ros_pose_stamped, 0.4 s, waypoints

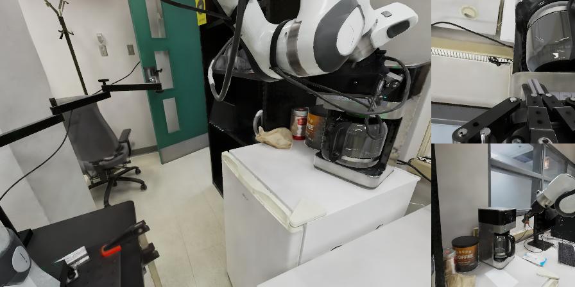R 796 -3 283, 69 0 -73, -9 99 -8, 0. Camera 249 -298 417, 34 84 -41, 91 -40 -6
pose: {position: {x: 0.7959, y: -0.0030, z: 0.2833}, orientation: {x: -0.054, y: 0.928, z: -0.020, w: 0.369}}
gripper: {position: 0.0000}

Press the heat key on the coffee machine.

pose: {position: {x: 0.8247, y: -0.0005, z: 0.2686}, orientation: {x: -0.047, y: 0.927, z: -0.015, w: 0.373}}
